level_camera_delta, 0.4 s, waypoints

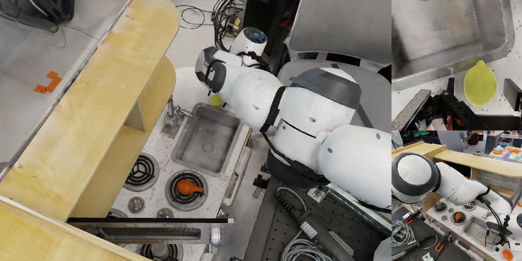R 76 1023 717, -26 97 4, -78 -23 58, 64. Camera 1044, 0 87 50, 100 0 0

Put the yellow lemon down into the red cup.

R500500500500500500460
